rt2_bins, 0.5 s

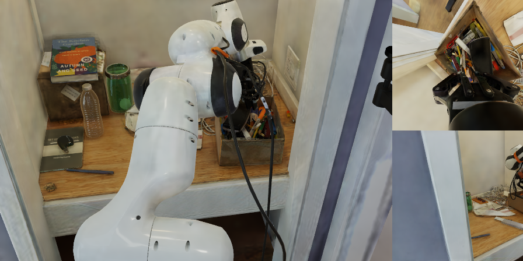R 706 -296 146, -17 -29 -94, 63 71 -33, 19. Camera -445 -40 961, 78 -5 -62, -7 -100 0

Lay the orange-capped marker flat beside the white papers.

0 128 124 126 127 128 132 199
